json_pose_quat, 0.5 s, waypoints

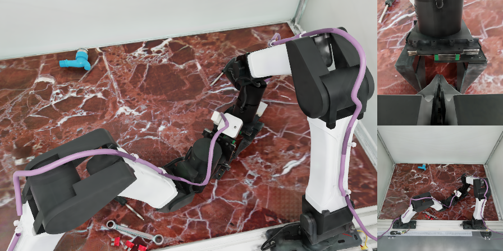R 266 -184 10, -26 25 -93, 70 72 0, 53. L 266 -183 52, 70 -68 -21, -70 -71 -2, 0. Camera -118 -3 724, 55 -11 -83, -19 -98 0
{"right": {"position": [0.266, -0.184, 0.010], "rotation": [0.170, -0.371, -0.910, -0.067], "gripper": 0.053}, "left": {"position": [0.266, -0.183, 0.052], "rotation": [0.230, 0.717, -0.300, 0.586], "gripper": 0.000}}

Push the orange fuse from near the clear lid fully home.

{"right": {"position": [0.265, -0.183, 0.015], "rotation": [0.176, -0.370, -0.909, -0.070], "gripper": 0.011}, "left": {"position": [0.226, -0.138, 0.082], "rotation": [0.230, 0.721, -0.284, 0.588], "gripper": 0.078}}
